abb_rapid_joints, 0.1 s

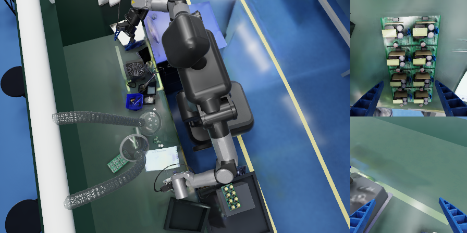R joints 9 -58 -16 -63 60 -60 -1, 346 -513 179, 70 39 -59, 50 -87 1, 102. L joints 3 60 -12 -85 -121 -67 -98, 223 479 26, -1 0 -100, 15 -99 0, 82. Camera 217 368 1385, -7 -23 -97, -96 28 0
T_ROB_R: MoveAbsJ [9.1,-57.8,-15.7,-63.2,59.6,-60.1,-0.7], vmax, fine, tool0;
T_ROB_R: g_MoveTo 102.2;
T_ROB_L: MoveAbsJ [3.2,60.4,-11.8,-84.7,-120.6,-67.3,-97.5], vmax, fine, tool0;
T_ROB_L: g_MoveTo 82.2;

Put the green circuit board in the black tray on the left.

T_ROB_L: MoveAbsJ [2.8,59.8,-12.1,-83.9,-120.9,-66.9,-97.2], vmax, fine, tool0;
T_ROB_L: g_MoveTo 82.4;
